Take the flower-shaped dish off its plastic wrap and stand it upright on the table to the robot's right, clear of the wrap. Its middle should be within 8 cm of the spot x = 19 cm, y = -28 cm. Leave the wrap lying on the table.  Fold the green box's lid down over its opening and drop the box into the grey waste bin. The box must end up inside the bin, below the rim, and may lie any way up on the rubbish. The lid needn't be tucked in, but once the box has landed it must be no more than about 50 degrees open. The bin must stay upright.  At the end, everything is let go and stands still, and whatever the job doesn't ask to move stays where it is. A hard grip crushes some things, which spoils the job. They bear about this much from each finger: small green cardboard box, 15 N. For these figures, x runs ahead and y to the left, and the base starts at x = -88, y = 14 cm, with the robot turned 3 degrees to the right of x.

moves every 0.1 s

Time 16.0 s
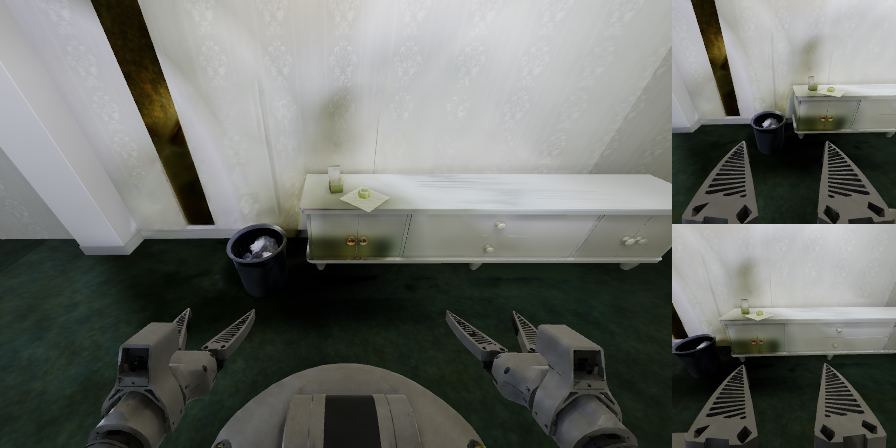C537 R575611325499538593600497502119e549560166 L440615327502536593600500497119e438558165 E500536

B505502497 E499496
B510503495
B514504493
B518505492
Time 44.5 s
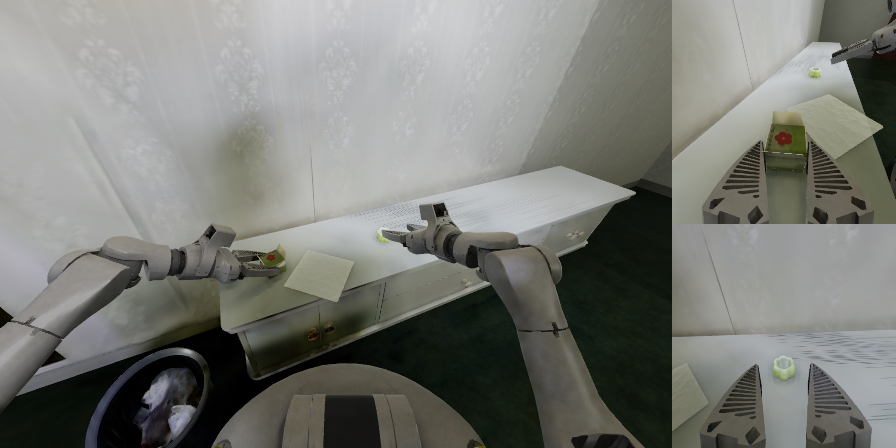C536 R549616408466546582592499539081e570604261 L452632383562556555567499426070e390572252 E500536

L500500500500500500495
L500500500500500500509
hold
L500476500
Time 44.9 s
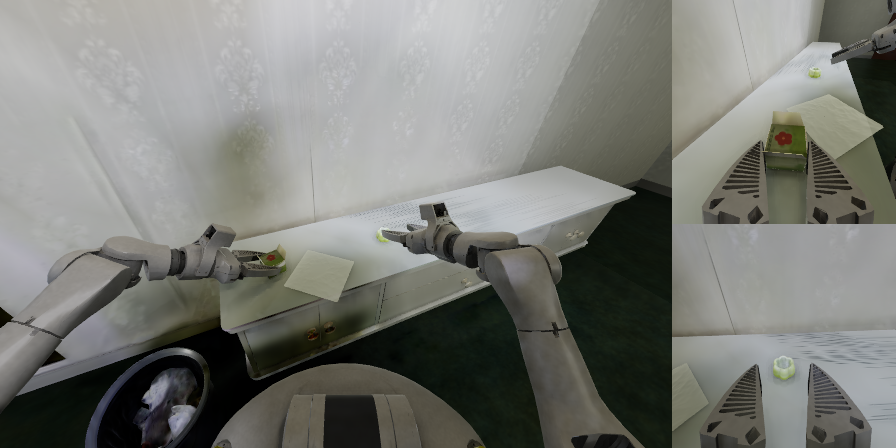C536 R549616408466546582592499539081e570604261 L452631383562556555567499426070e389571252 E500536

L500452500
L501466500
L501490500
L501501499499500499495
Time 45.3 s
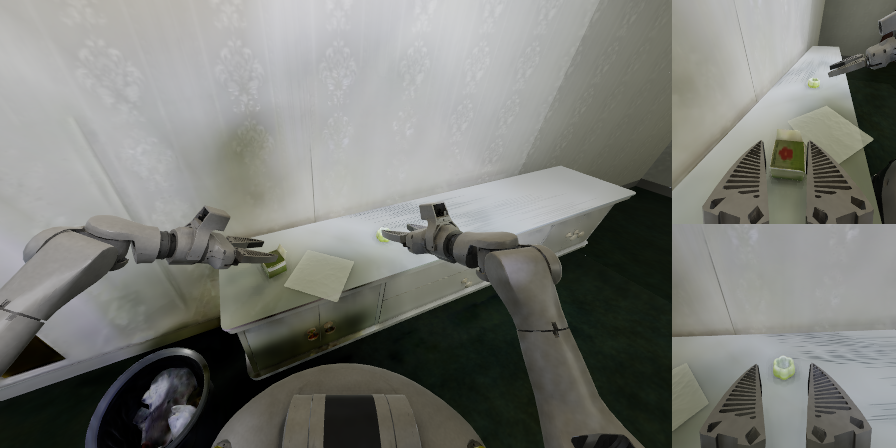C536 R549616408466546582592499539081e570604261 L452620383561556555567500426067e388568253 E500536

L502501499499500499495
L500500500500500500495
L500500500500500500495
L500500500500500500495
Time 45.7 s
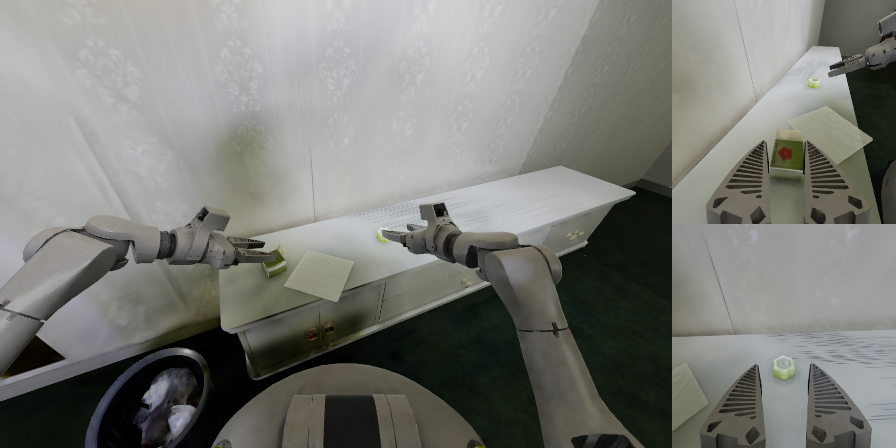C536 R549616408466546582592499539081e570604261 L452620383562556555567500426058e388568253 E500536

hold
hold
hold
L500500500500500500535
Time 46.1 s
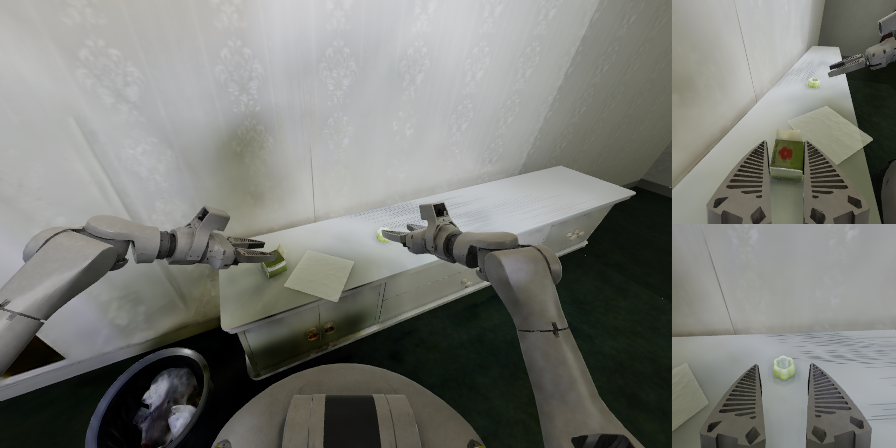C536 R549616408466546582592499539081e570604261 L452620383562556555567500426065e388568253 E500536

L500500500500500500535
L500500500500500500520
hold
hold
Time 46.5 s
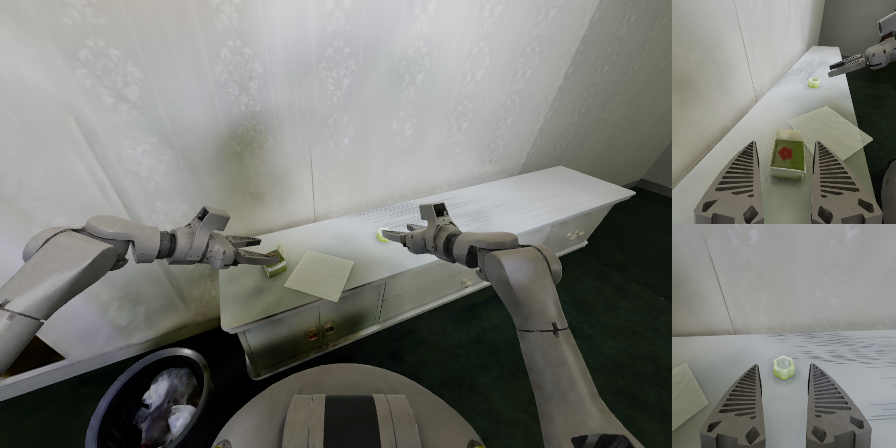C536 R549616408466546582592499539081e570604261 L452620383562556555567500426091e388568252 E500536

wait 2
L501510500
L501518499
L501520499
L500512500
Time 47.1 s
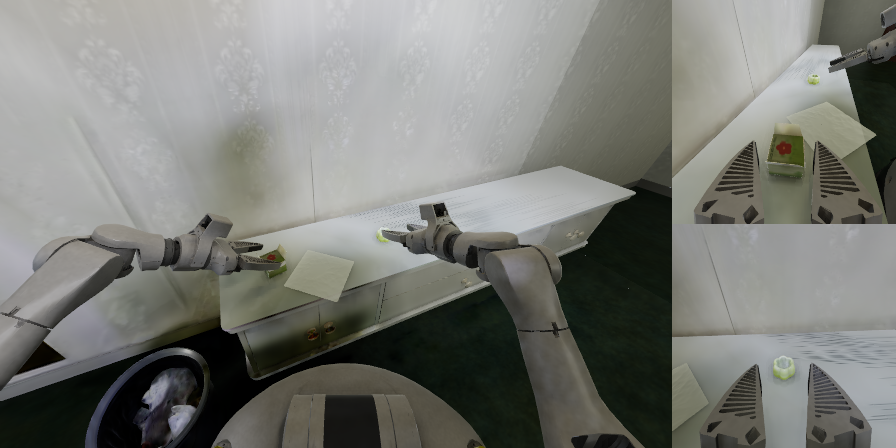C536 R549616408466546582592499539081e570604261 L452625383562556555567500426091e388570252 E500536

L500510500500500500496
L500511501
L500512500
L500509500
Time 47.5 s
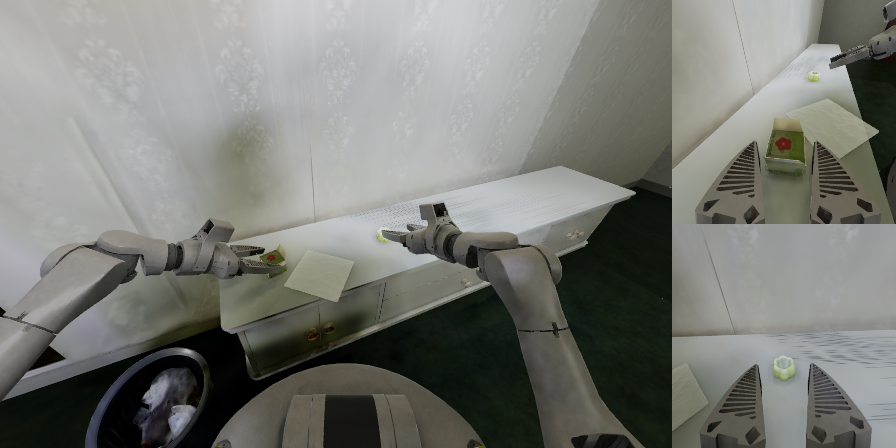C536 R549616408466546582592499539081e570604261 L453629383562556555567499425088e389571252 E500536

L500508500
L500507501
L499507501499500500500
L499507501
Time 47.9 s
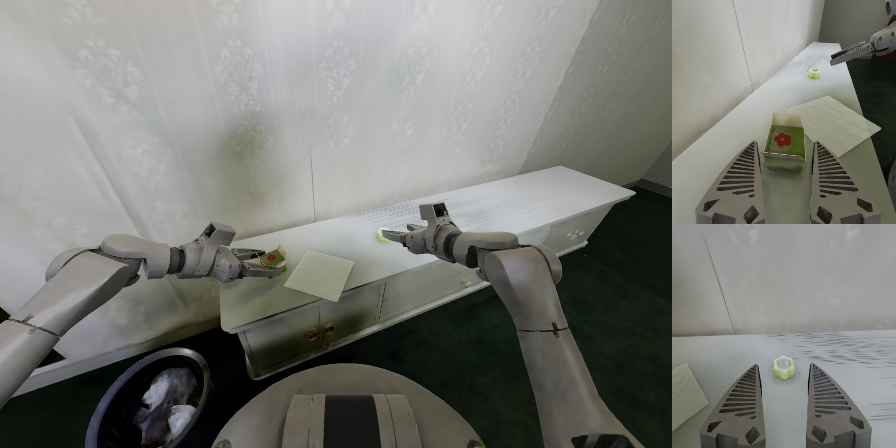C536 R549616408466546582592499539081e570604261 L453631382562557554567499426088e389571252 E500536

L500505501
L500503500501501500495
L500502501501501500495
L500502500500500500495
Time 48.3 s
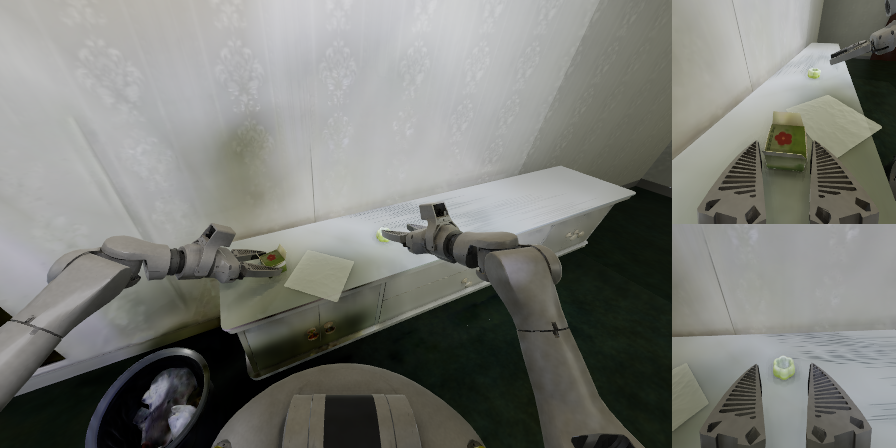C536 R549616408466546582592499539081e570604261 L453632383562556554566499425082e389571252 E500536

L500501500500500500495
L500501500500500500495
L499501500500500500495
L499501500500500500495
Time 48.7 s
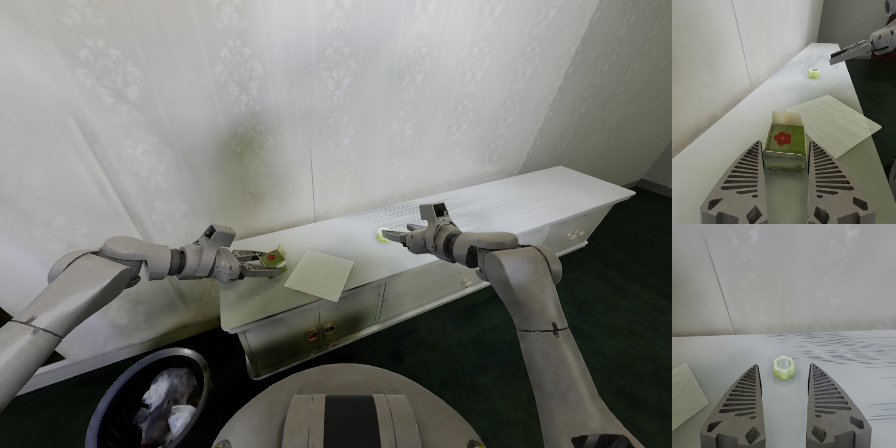C536 R549616408466546582592499539081e570604261 L453632383563556554566499425074e390571252 E500536

L500501500500500500495
L500500500500500500495
L500500500500500500495
L500500500500500500495
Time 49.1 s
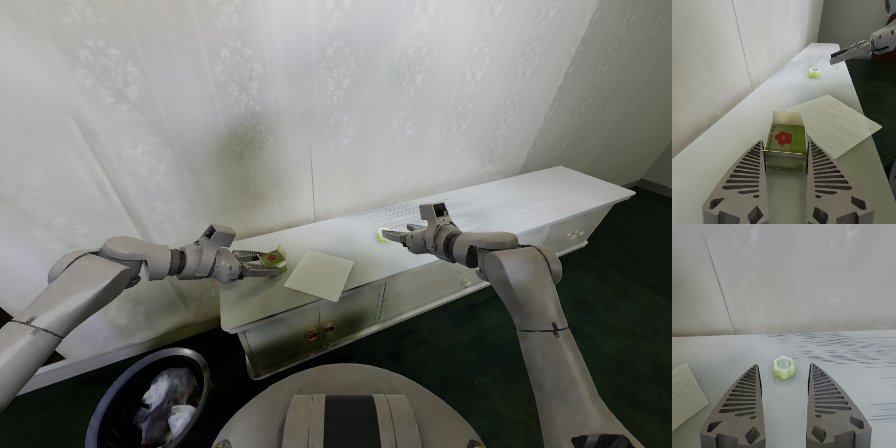C536 R549616408466546582592499539081e570604261 L453632383563556554566499425069e390572252 E500536

L500500500500500500495
L500500500500500500495
L500500500500500500509
hold
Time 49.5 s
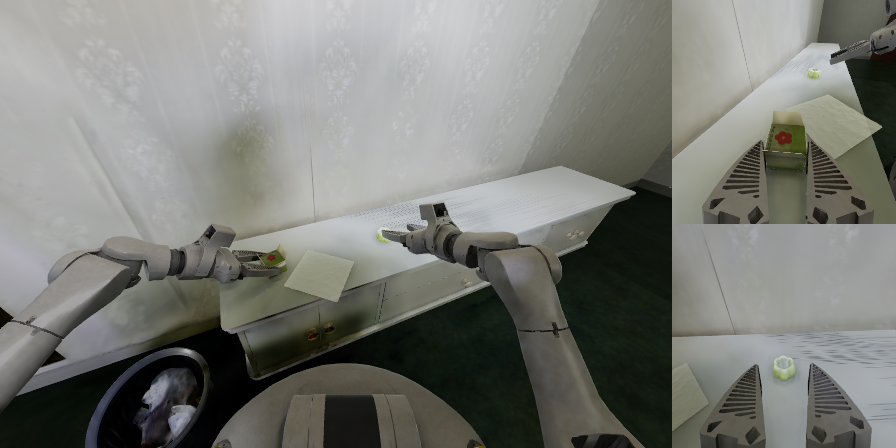C536 R549616408466546582592499539081e570604261 L453632383563556554566499425069e390571252 E500536

hold
hold
L500488500
L500476500
L501471500
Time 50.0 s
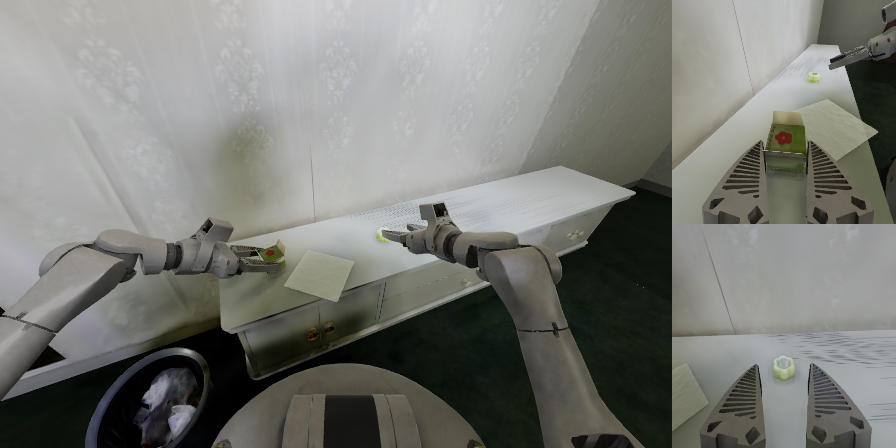C536 R549616408466546582592499539081e570604261 L452626383562556555566499425069e389570252 E500536

L501471500
L501482500
L501494500
hold
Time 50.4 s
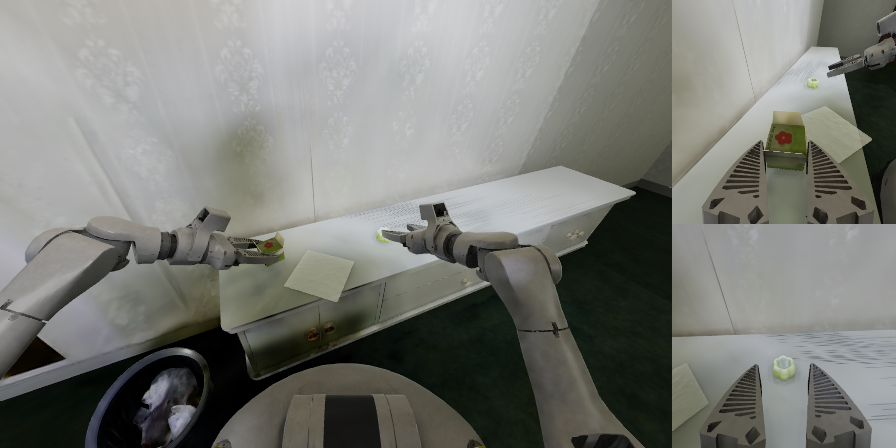C536 R549616408466546582592499539081e570604261 L452620383562556555566499425069e388568253 E500536

hold
hold
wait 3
L490501488499499501500
L480501477
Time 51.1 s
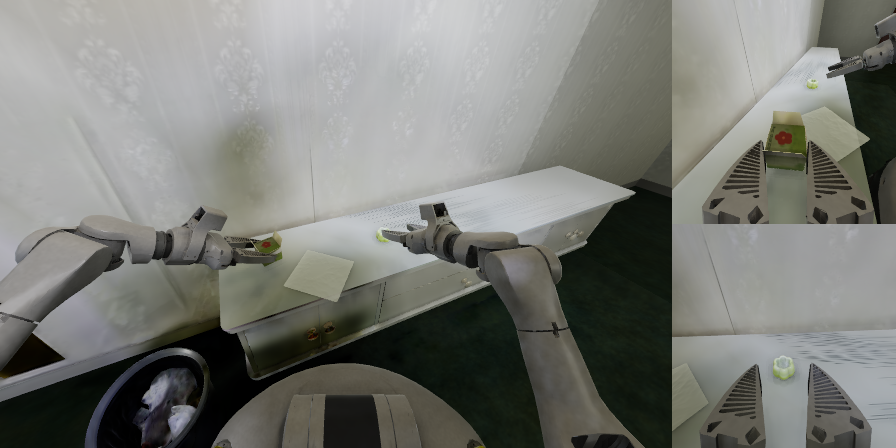C536 R549616408466546582592499539081e570604261 L450619381562556555567499426069e387567250 E500536

L476506470498499501500
L485508478
L486507478498500501500
L480503475499499501500
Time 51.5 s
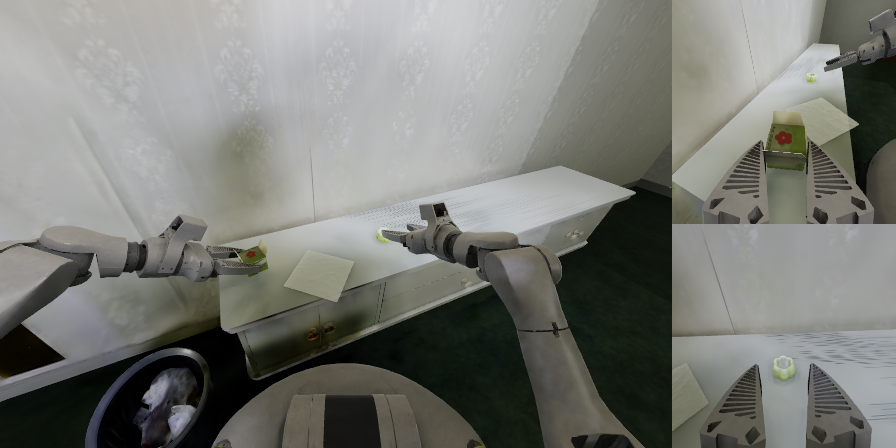C536 R549616408466546582592499539081e570604261 L441620372560558555568499427069e385565241 E500536

L477504471498499502500
L486507478
L485507479
L478504476499499501500
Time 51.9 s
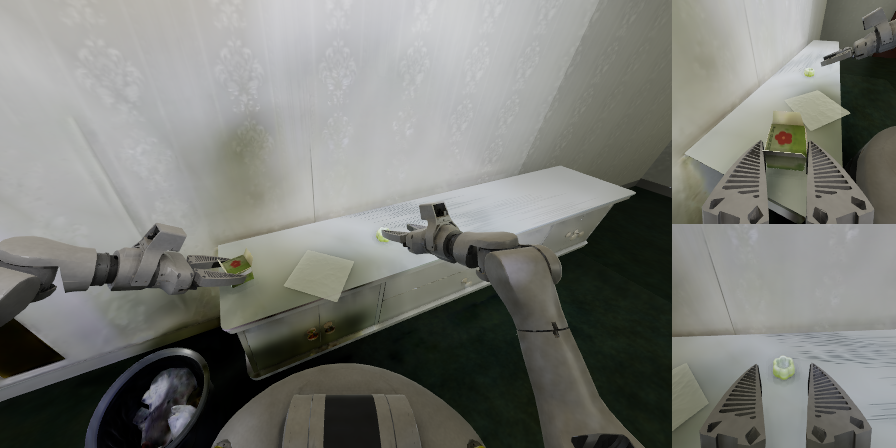C536 R549616408466546582592499539081e570604261 L434620362559560555569499427069e385563232 E500536

L475506471
L484506479
L484506479499499501500
L477503476499499502500
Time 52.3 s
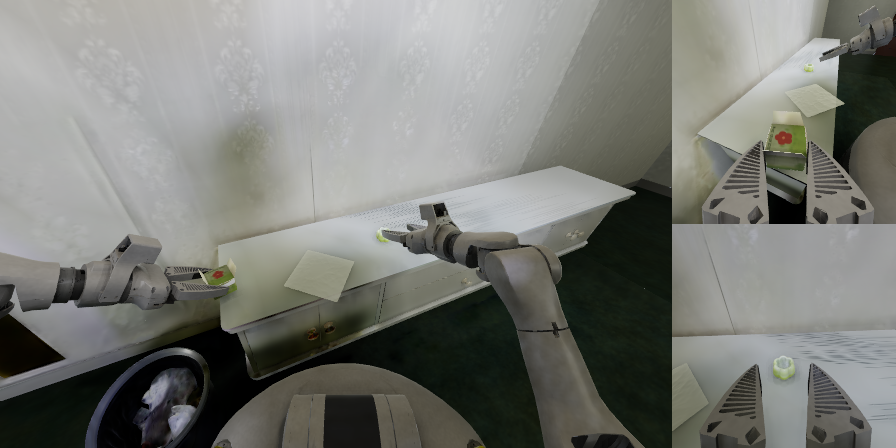C536 R549616408466546582592499539081e570604261 L426620353558561555570498428069e385562223 E500536

L475506471498499502500
L484506480
L484509480499499501500e499486482
L478509477499499502500e500483479
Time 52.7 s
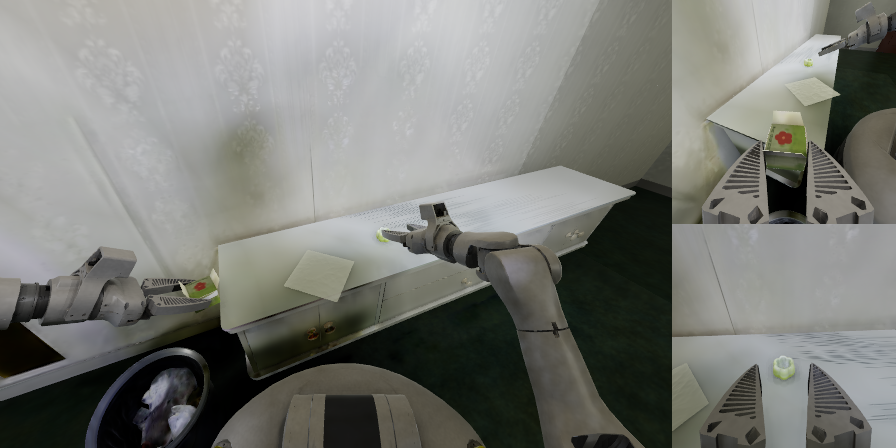C536 R549616408466546582592499539081e570604261 L420621346556562555570498429069e386559216 E500536

L475514472498498502500
L477518473497498502500
L477522474497497502500e502488483
L477522476497497502500e501485484
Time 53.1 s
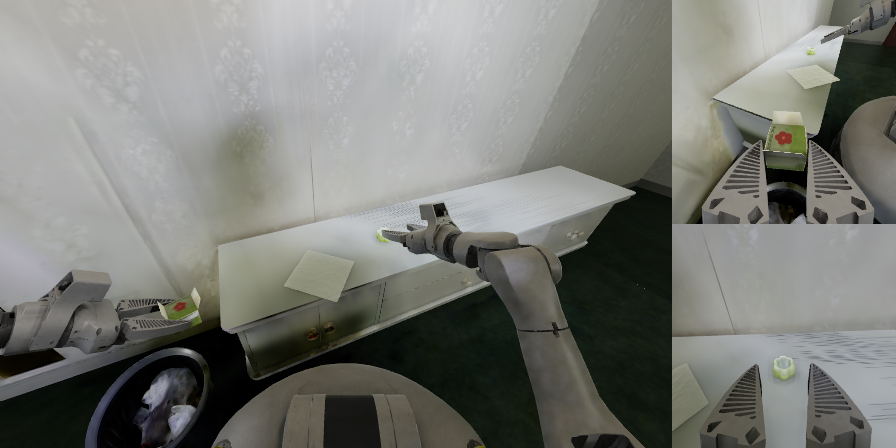C536 R549616408466546582592499539081e570604261 L409628335553566554573498431069e387554207 E500536

L479527476497498503500
L481528479497498503500
L481529480497497503500
L486520487498498502500
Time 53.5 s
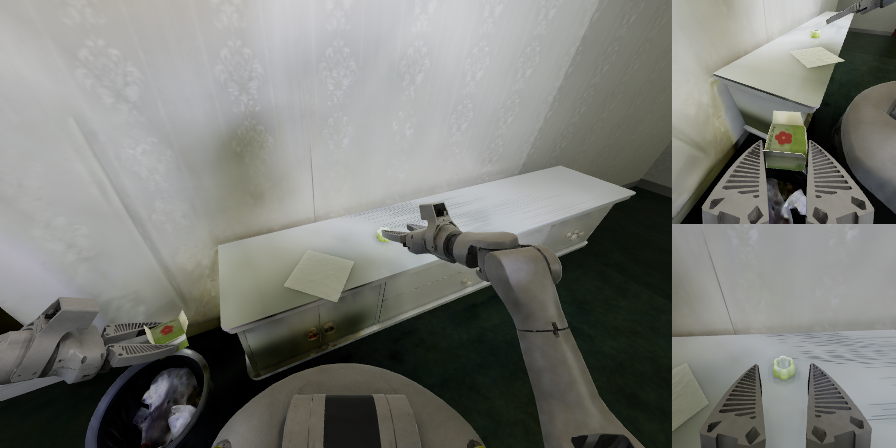C536 R549616408466546582592499539081e570604261 L403638327549569553575498434069e388552204 E500536

L487520486498498502500e499491496
L484525483498498503500e499491495
L483530479497498502500
L487520486498498502500
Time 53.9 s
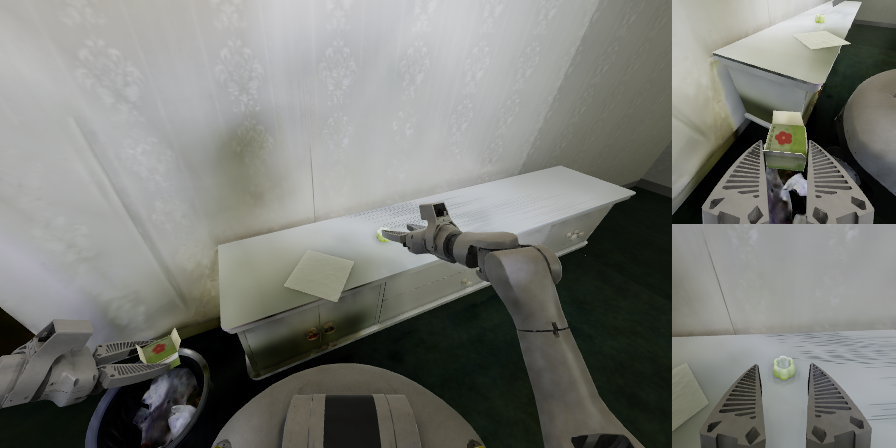C536 R549616408466546582592499539081e570604261 L398647321546572552577497436069e388551202 E500536

L486520487499498502500
L483525483498498503500
L480529481497497503500e500498498
L486519487498498502500
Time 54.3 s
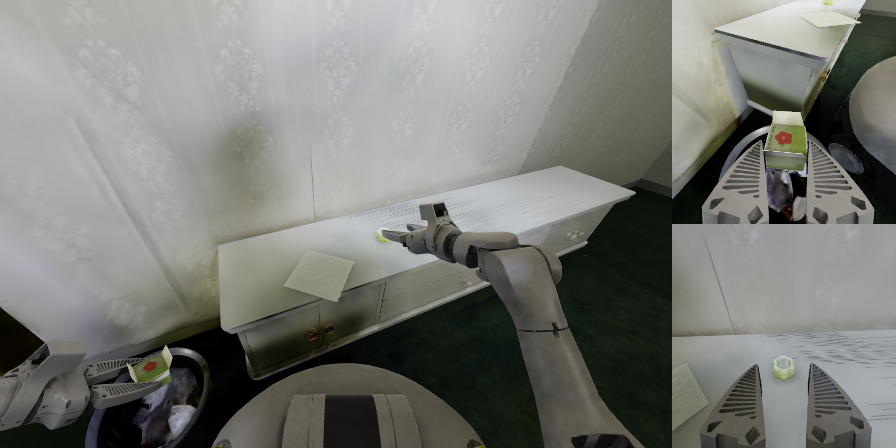C536 R549616408466546582592499539081e570604261 L392656315542575551579497438069e389551201 E500536

L488520487498499502500
L486526485498498503500
L483530483498497503500
L488518490
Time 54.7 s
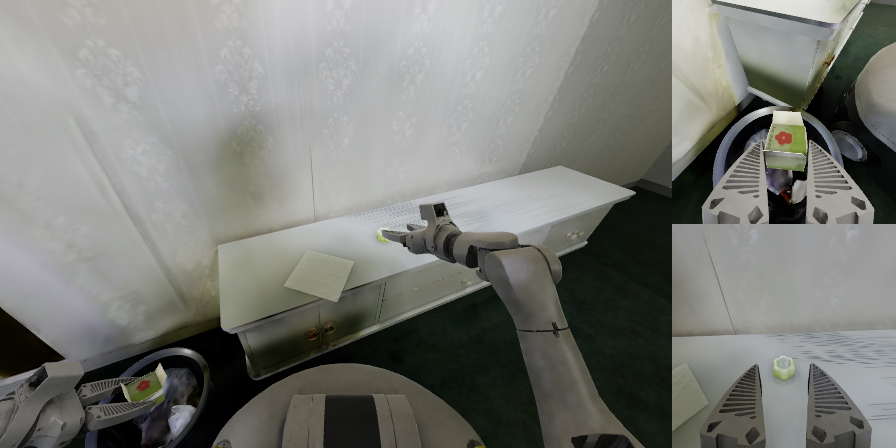C536 R549616408466546582592499539081e570604261 L387666309539577550580497441069e389553202 E500536

L491521494500499502500
L491530494499499502500
L491532494
L492519498
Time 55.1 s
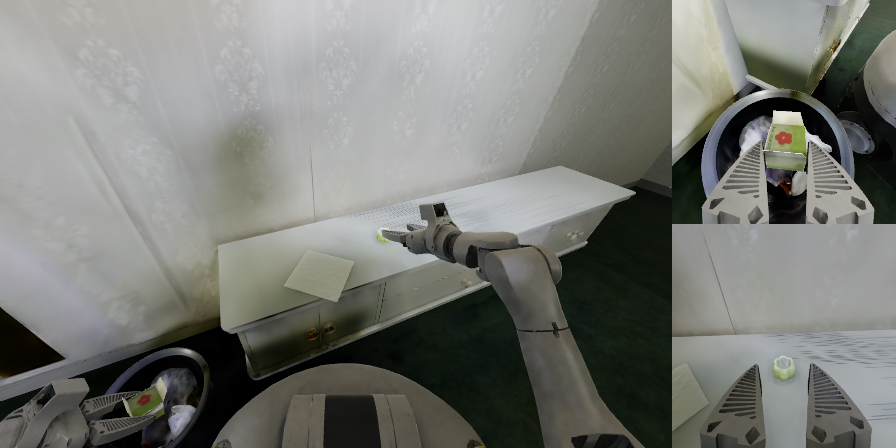C536 R549616408466546582592499539081e570604261 L385677305538579549581497442069e390557204 E500536

L494516500500499502500
L495518500
L496517499
L496514500
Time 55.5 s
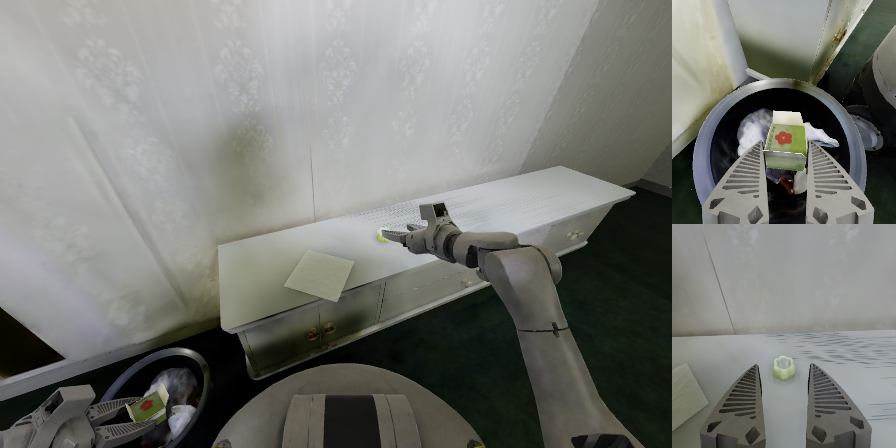C536 R549616408466546582592499539081e570604261 L384683305537579548582497442069e390560206 E500536

L496511501
L497509501
L497507500500500502500
L498506500
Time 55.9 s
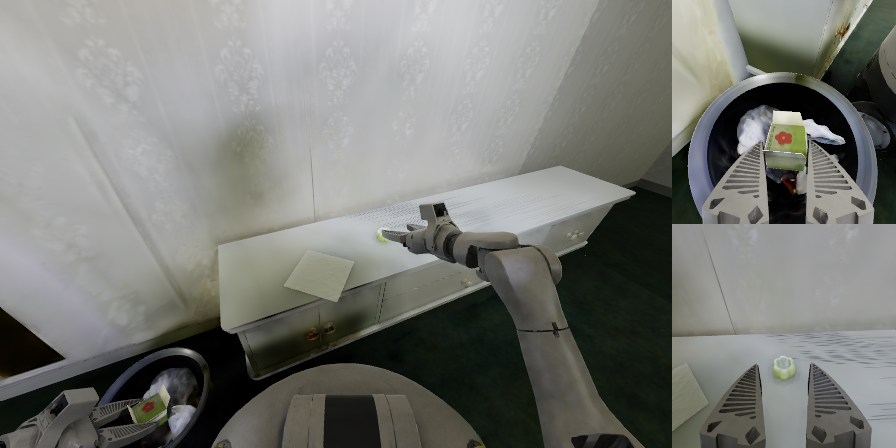C536 R549616408466546582592499539081e570604261 L383687305536580549582499442069e390562208 E500536

L499506499
L498507498
L497506499
L498505500
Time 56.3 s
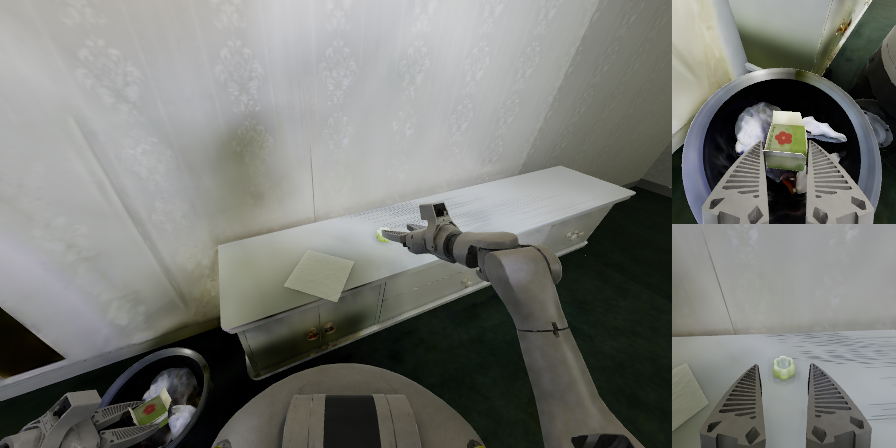C536 R549616408466546582592499539081e570604261 L383689305536580548582498443069e390563209 E500536

L499503500
L499502500
hold
hold
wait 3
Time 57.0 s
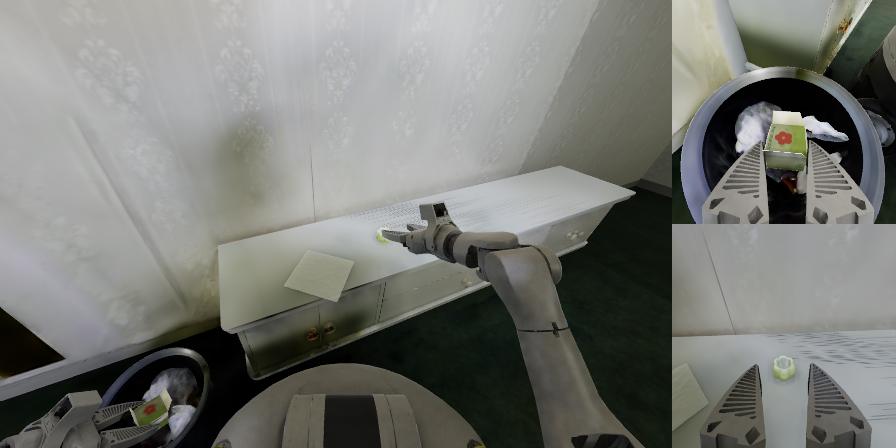C536 R549616408466546582592499539081e570604261 L383689305535580549582499443069e390563209 E500536

hold
hold
L500500500500499500523
L500500500500499500523
L500500499499500500514
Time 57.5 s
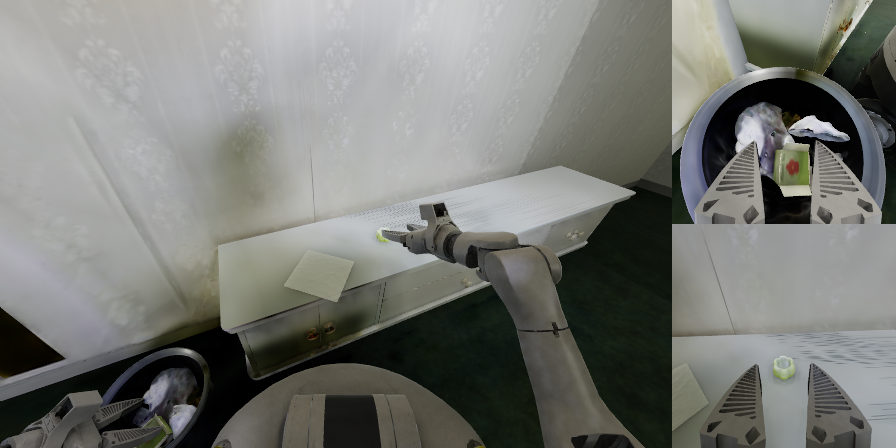C536 R549616408466546582592499539081e570604261 L383689305535580549582499443089e391563209 E500536

hold
hold
hold
hold
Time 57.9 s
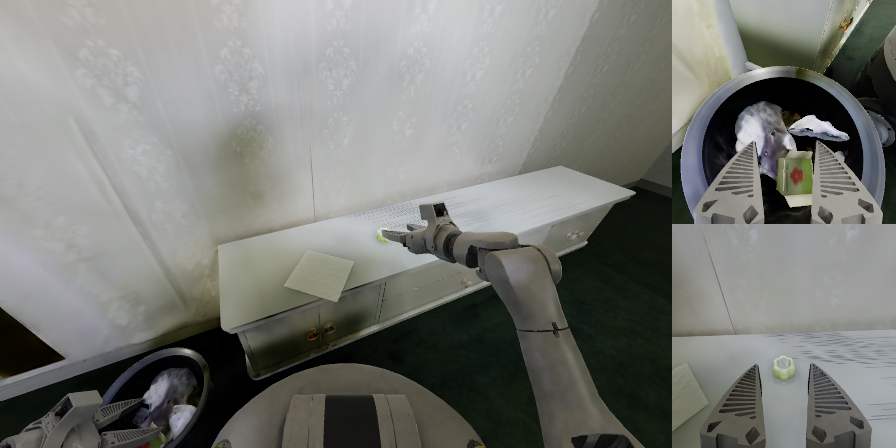C536 R549616408466546582592499539081e570604261 L383689305535580548582499443091e390562208 E500536

L500477500
L500455500
L503449496
L504451493
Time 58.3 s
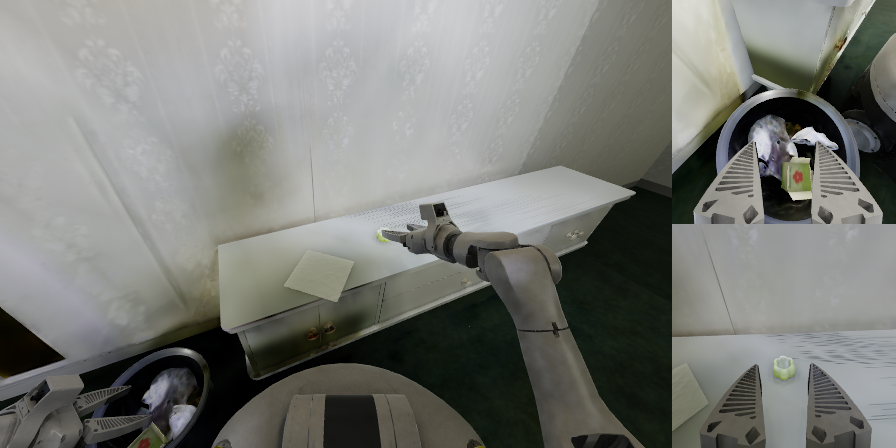C536 R549616408466546582592499539081e570604261 L382671306534580549582500443091e389554202 E500536

L504450494
L504450494
L504473494
L504495494
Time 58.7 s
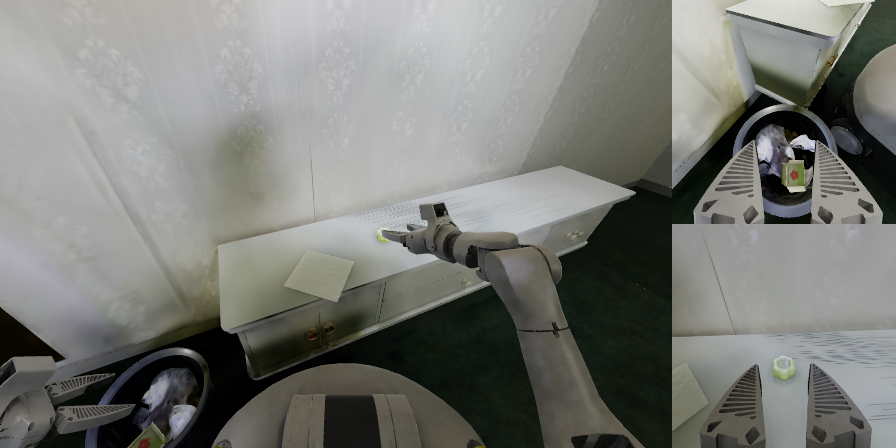C536 R549616408466546582592499539081e570604261 L382655305534580548582500443091e390545196 E500536

L503502497
L502501499
hold
hold
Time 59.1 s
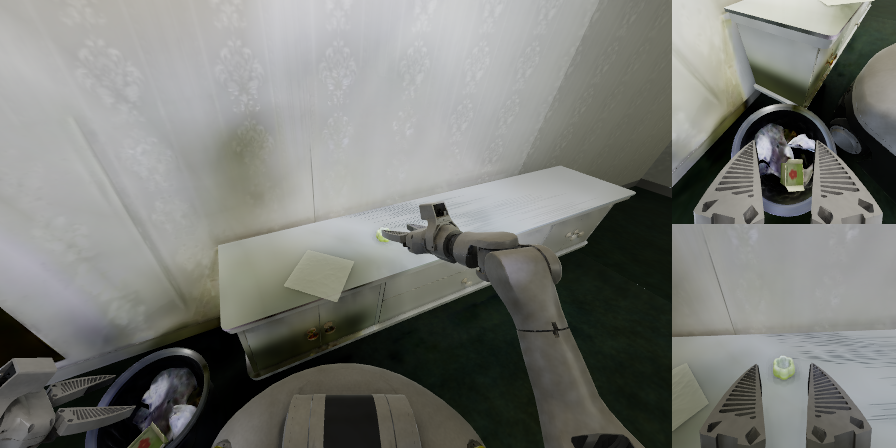C536 R549616408466546582592499539081e570604261 L382656305535580548582499443091e390545196 E500536

hold
hold
hold
hold
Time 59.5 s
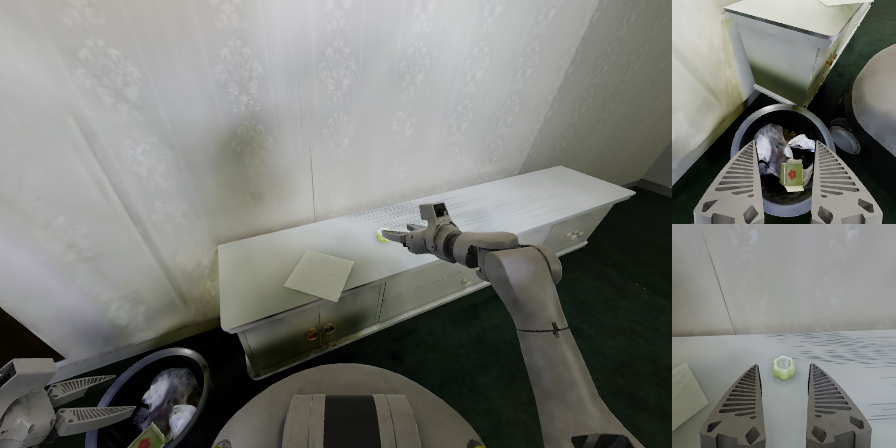C536 R549616408466546582592499539081e570604261 L383656305535580548582499443091e390545196 E500536

hold
hold
hold
hold
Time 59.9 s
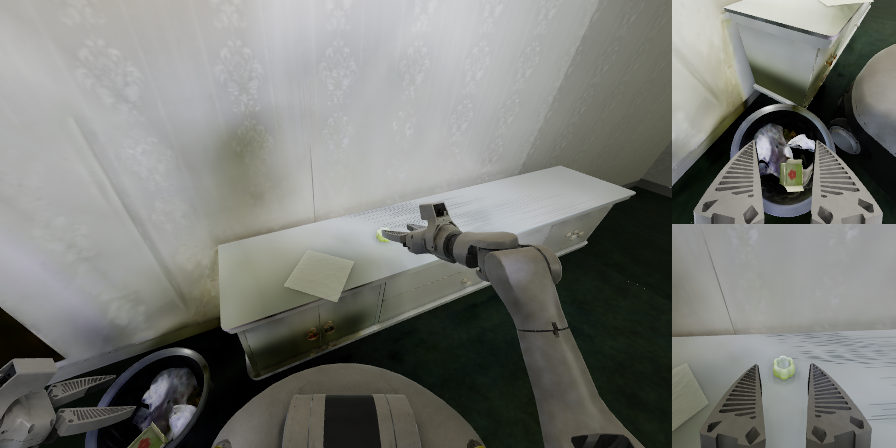C536 R549616408466546582592499539081e570604261 L383656305535580548582499443091e390545196 E500536

done
